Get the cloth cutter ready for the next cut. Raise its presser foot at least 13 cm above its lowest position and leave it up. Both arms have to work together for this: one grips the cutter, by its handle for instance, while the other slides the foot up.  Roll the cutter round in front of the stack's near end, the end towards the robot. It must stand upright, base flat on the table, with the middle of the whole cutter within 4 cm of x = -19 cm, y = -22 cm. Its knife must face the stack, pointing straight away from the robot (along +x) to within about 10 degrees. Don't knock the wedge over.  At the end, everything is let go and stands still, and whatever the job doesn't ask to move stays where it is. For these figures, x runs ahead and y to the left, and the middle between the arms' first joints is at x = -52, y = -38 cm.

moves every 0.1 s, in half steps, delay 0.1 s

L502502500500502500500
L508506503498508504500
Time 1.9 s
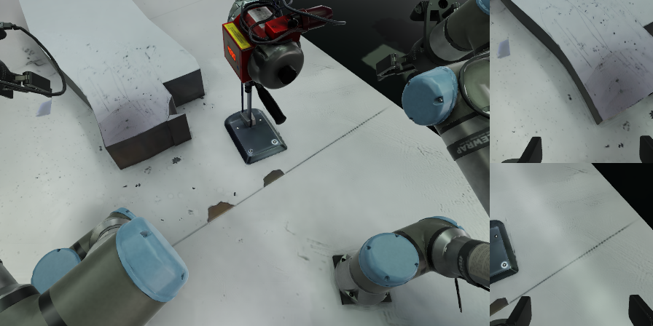C557 R592627393496587549600502505088 L372628380497588548600501504087

L516512507493516508500
L525518510491524513500
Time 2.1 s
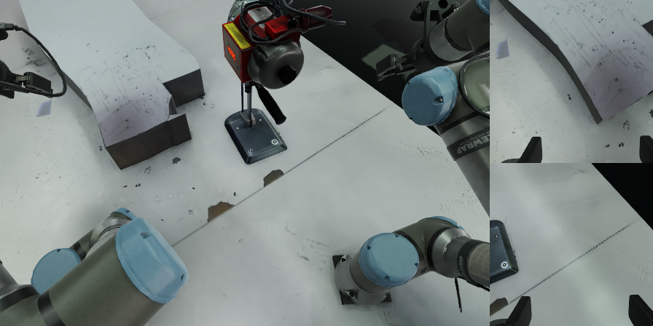C557 R592627393496587549600502505088 L373628380498588547600502501087

L533526514489532517500
L543530515487540521500
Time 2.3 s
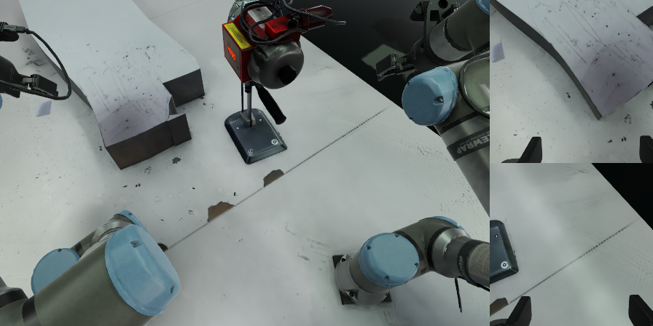C557 R592627393496587549600502505088 L375630381497589545600506493087

L551536519484548525500
L559538520482554527500
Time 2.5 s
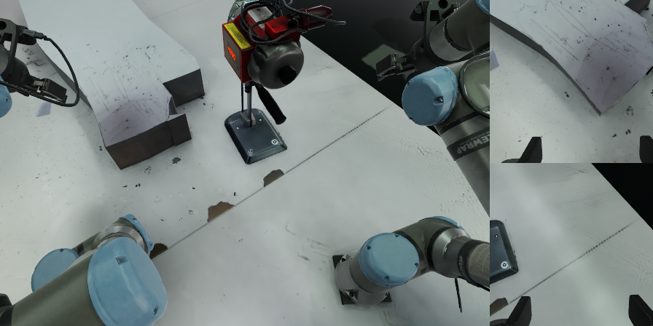C557 R592627393496587549600502505088 L379633383497591541597513480087

L569540523482560531500
L579540523482564535500
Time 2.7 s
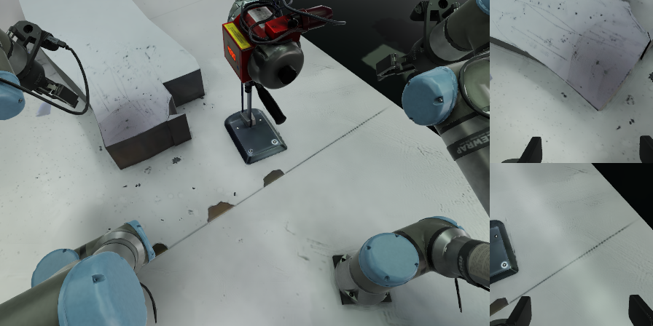C557 R592627393496587549600502505088 L383635384496592538593518467087

L589538524485570539500
L599540523485574541500
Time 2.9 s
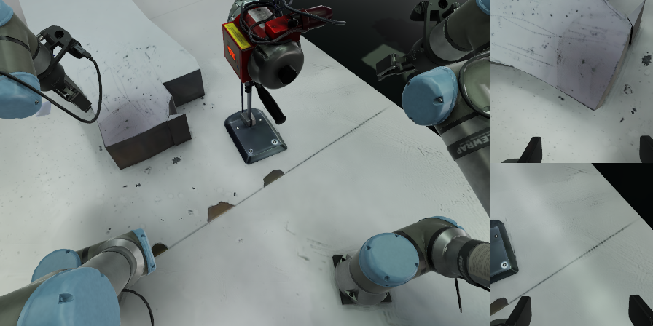C557 R592627393496587549600502505088 L392640387492594533578527444087

L607540519485576543500
L617538516487578547500
